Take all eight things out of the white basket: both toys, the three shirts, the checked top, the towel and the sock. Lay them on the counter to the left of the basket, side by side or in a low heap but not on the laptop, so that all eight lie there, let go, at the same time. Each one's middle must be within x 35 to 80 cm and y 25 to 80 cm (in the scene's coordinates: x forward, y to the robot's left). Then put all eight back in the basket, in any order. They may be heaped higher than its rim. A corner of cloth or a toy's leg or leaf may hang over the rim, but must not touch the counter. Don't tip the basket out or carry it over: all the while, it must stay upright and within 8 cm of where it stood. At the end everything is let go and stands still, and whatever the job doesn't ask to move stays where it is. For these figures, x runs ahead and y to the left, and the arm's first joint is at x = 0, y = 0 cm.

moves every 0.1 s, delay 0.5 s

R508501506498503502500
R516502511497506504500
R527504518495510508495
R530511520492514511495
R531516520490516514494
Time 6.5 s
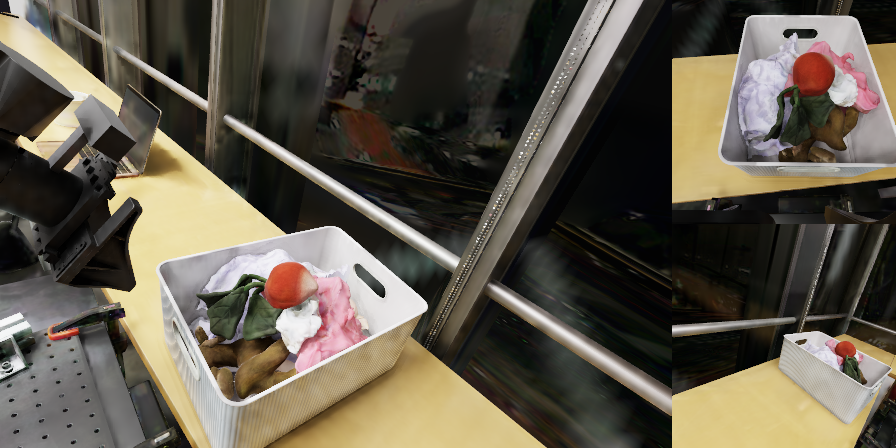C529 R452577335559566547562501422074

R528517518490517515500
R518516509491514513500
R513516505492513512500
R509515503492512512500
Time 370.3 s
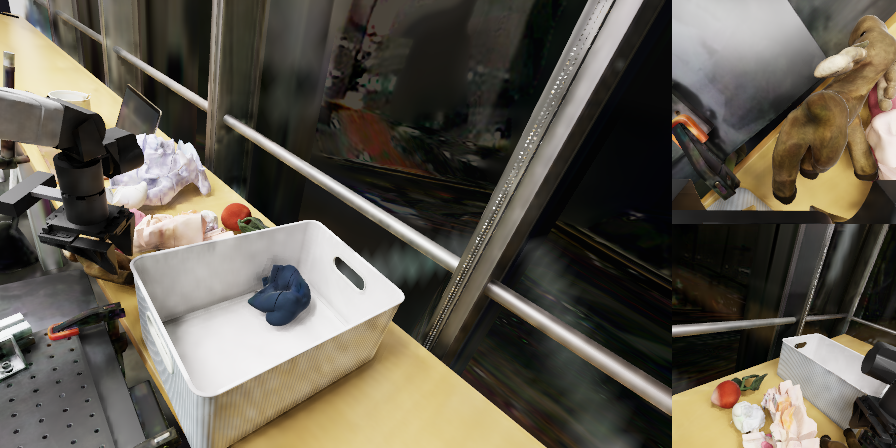C529 R428613378497599511500489599047

R500503500
R500504499
R500503499
R500503499
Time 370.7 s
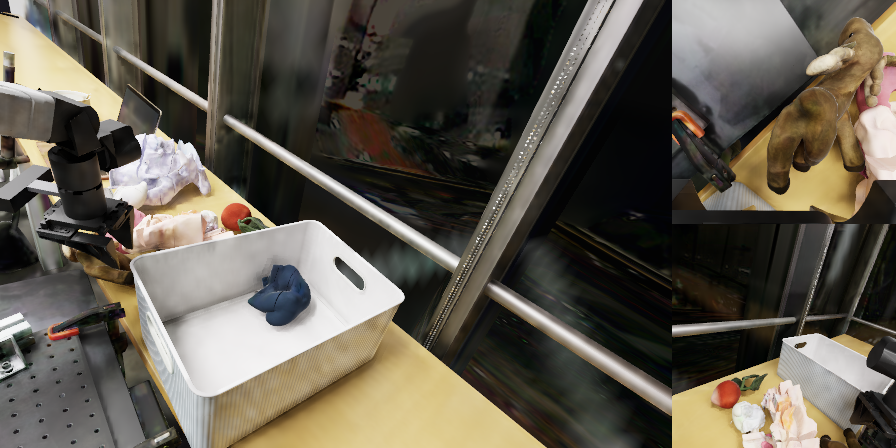C529 R428609379499599516499484599047

R500503499
R500503500
R500502500
R500502500
R500502500
R501513500
R501525501
R502533501
R503533503
R504527507
R504521508
R504516508
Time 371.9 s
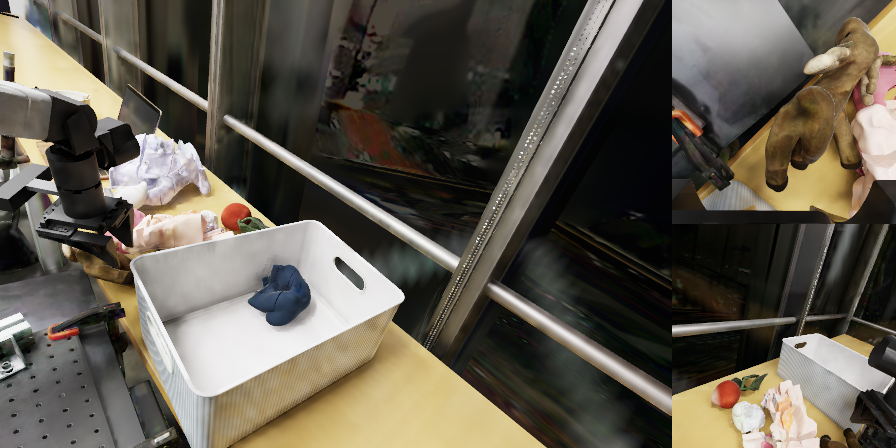C529 R428610379499599517499483599047

R503514506
R503512504
R502513503
R502513502
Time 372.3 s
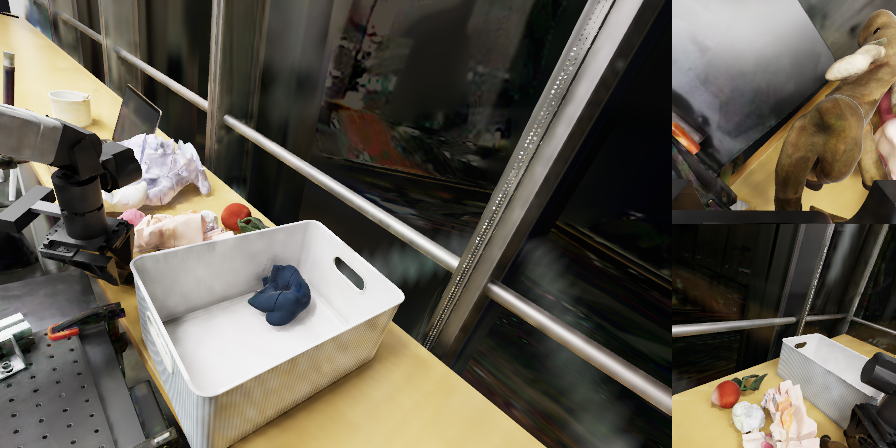C529 R428620378498599515500485599047

R501514502
R501514502
R501511502
R501508502
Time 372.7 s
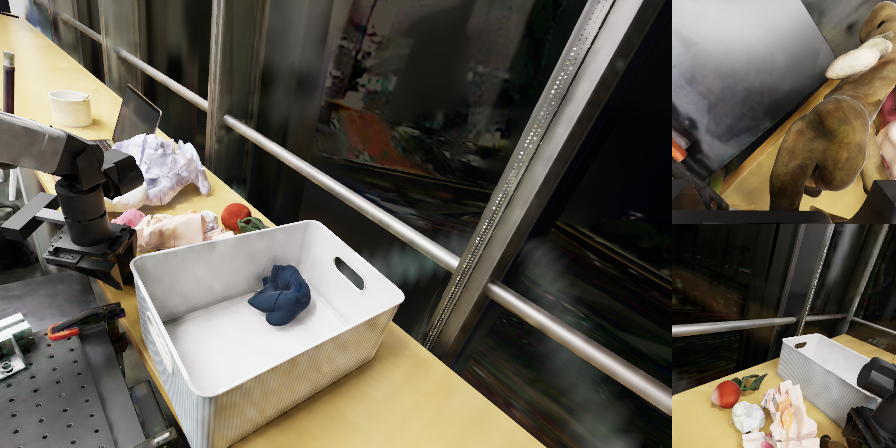C529 R428623379499599516499484599047

R501506501500500500460
R500505500500500501460
R500505499499500501468
R499504499499500501483
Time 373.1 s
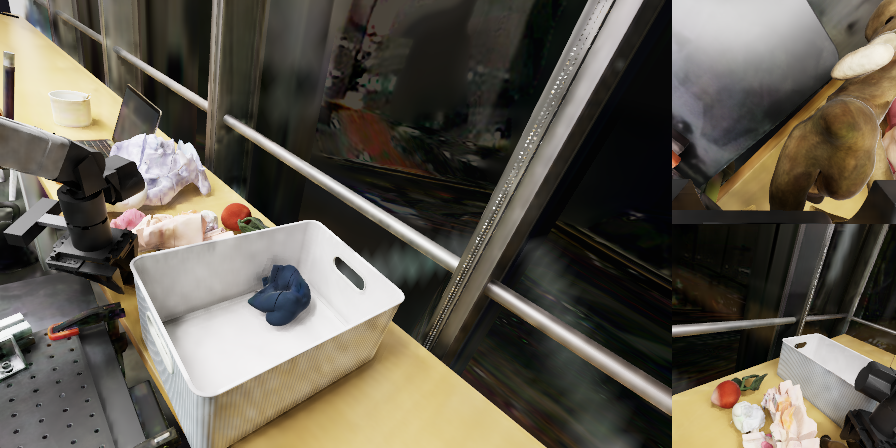C529 R429625380499599516499484599047

R499504499499500500483
R499503499499500500483
R499502499
R499502499
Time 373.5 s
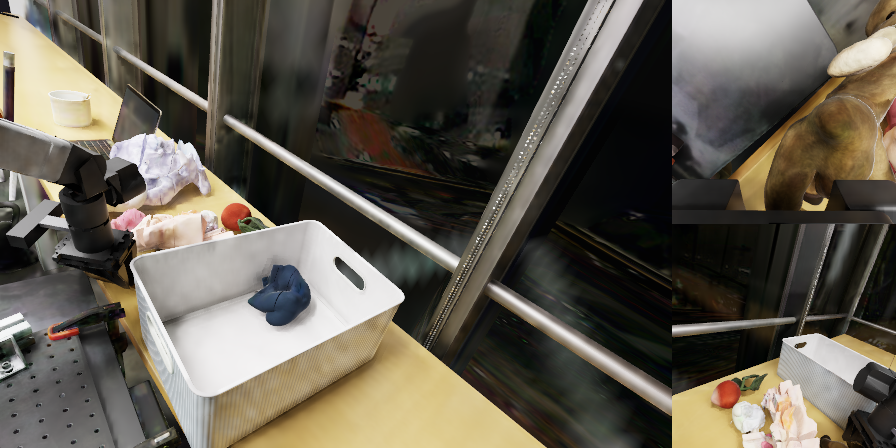C529 R429626380499598517499483598018

R499502499
R499501498
R499501498
R499501498
R500501498
R500501498
R500501498
R499501498
R499501498
R499501498
R500501498
R501490501
R501478504501500501490
R503460508503500501490
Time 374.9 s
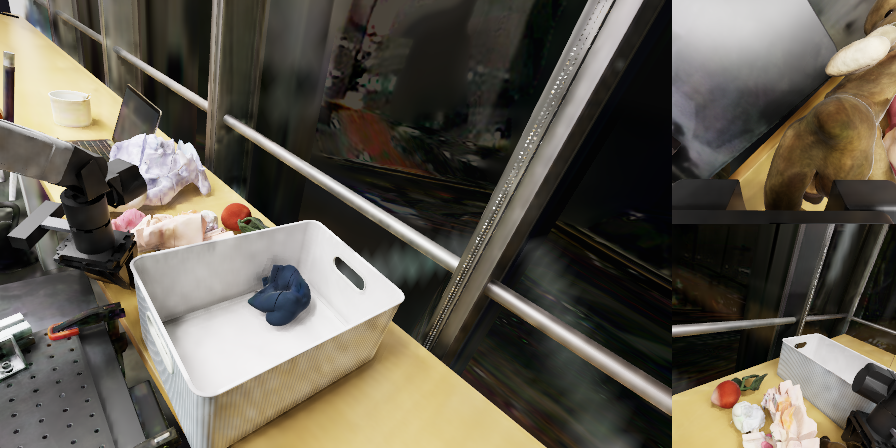C529 R429627381499598517500483598018

R505443513506500501490
R510428519511501500490
R514419521515502500490
R517417517519503501490
R518416512521504501490
R519414509524505501490
R512427507521503500490
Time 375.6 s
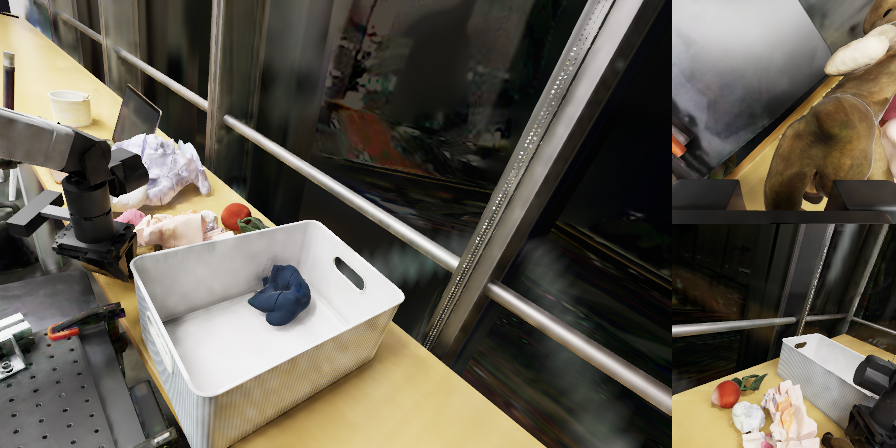C529 R429620381497599515500485599018

R512421508524503499490
R518418503526505498490
R515429503523505498490
R523423498524508497490
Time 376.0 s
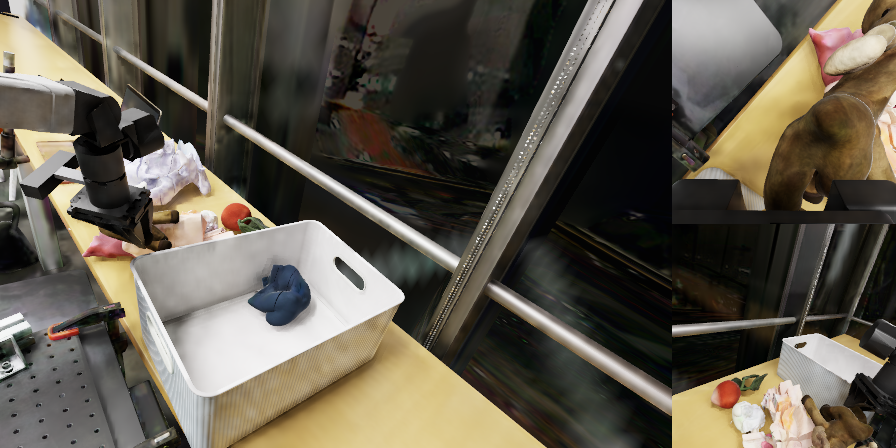C529 R436603385497597526505474596018

R525428492522509496490
R528432488521511496490
R529436482519512495490
R529443479517512494490
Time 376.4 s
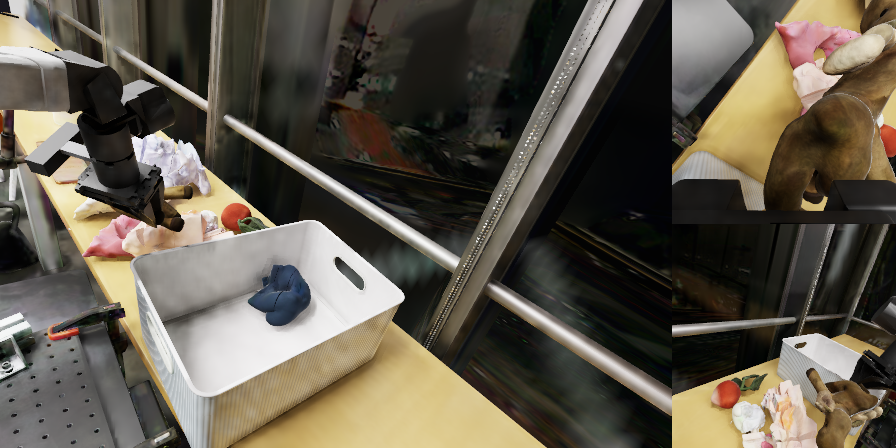C529 R442589385497592540512461591018

R529447477516512494490
R528451476515512494490
R530456474513513494490
R530460473512513494490
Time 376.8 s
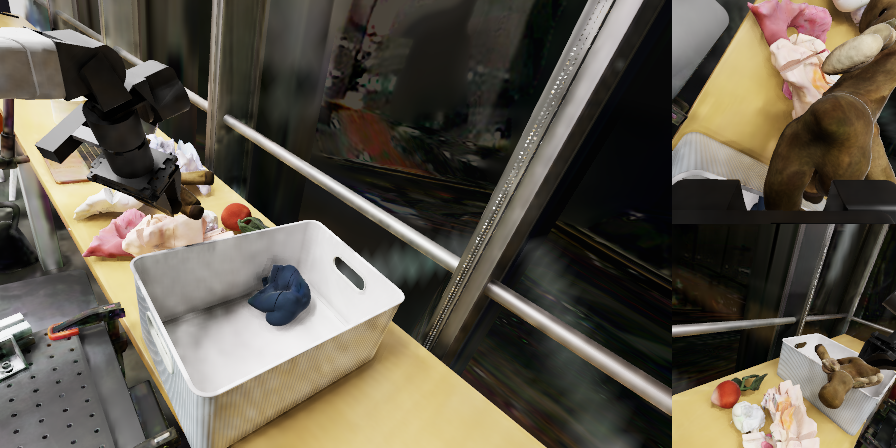C529 R450582380501588548521453586017

R528464474511513493490
R529464473510513493490
R529463472510513492490
R531462473510513492490
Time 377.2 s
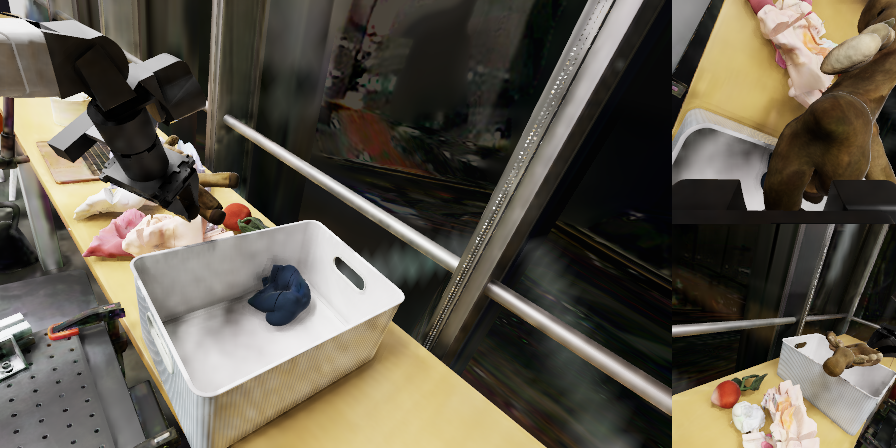C529 R462576370509586551534449579017

R532463472509514491490
R533464472508514491490
R533465473507514491490
R533476476504513492490
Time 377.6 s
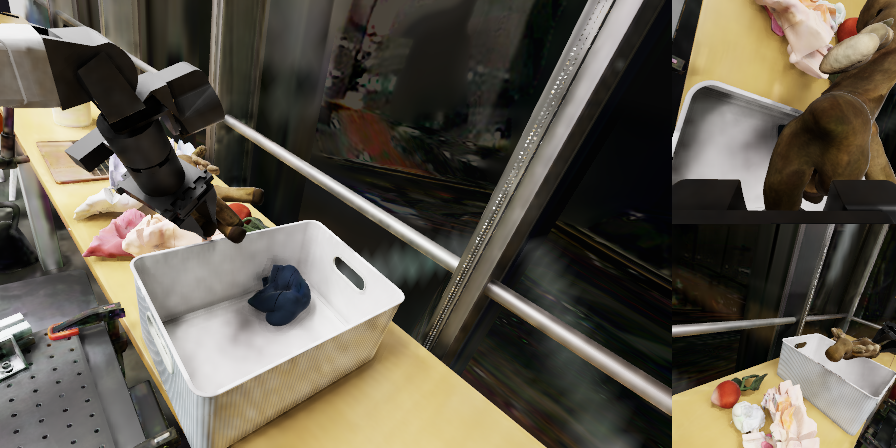C529 R470577361514586550543449575017

R532489478501512494490
R529501481498511497490
R524512487495509499490
R519516491494507500490
